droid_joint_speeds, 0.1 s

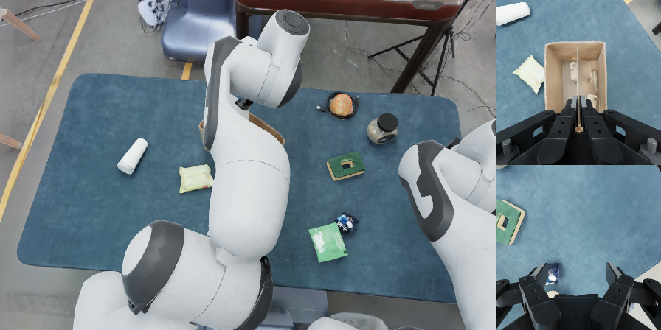R joints -23 -15 -2 -143 -1 128 -30, 396 -434 240, 0 1 -100, -64 -77 -1, 70. L joints 99 -37 -110 -96 -20 109 -110, 596 34 284, 6 26 -96, 84 -54 -9, 3. Camera 66 -10 1087, 40 3 -92, 10 -100 1

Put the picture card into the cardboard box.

[0.00, 0.00, 0.00, 0.00, 0.00, 0.00, 0.00, 0.17, 0.03, -0.14, -0.10, -0.17, -0.16, 0.24, 0.05, 1.00]
